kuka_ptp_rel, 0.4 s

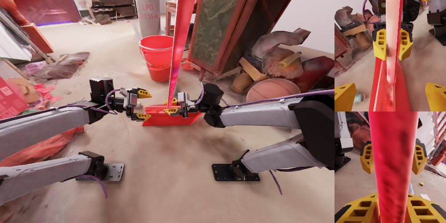R joints 35 85 33 49 -55 -28, 220 10 215, 0 100 -2, 90 1 44, 22. L joints -16 64 34 5 66 49, 222 88 219, 9 -98 -18, -91 -1 -41, 80. Camera -77 9 549, 63 -1 -78, 0 -100 1

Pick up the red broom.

R: PTP_REL {A1 -0.02, A2 0.03, A3 0.05, A4 0.18, A5 -0.06, A6 -0.06}
R: GRIP(0.0)
L: PTP_REL {A1 -2.18, A2 1.42, A3 -0.25, A4 3.47, A5 -1.50, A6 -1.65}
L: GRIP(79.5)
